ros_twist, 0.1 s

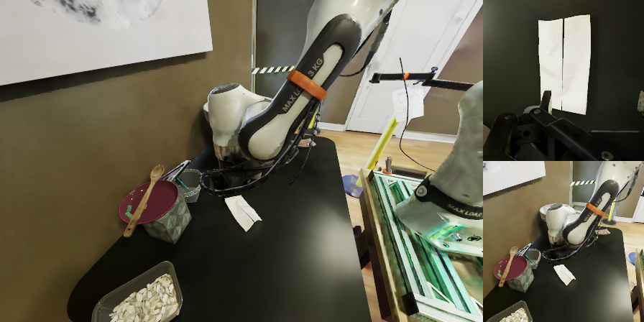R 570 131 140, 0 -1 -100, 57 82 -1, 88. Camera 384 477 572, 33 -73 -60, -92 -39 -3

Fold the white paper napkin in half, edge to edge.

twist: {linear: {x: 0.000, y: 0.000, z: 0.000}, angular: {x: 0.00, y: 0.00, z: 0.00}}
gripper: {position: 0.088}
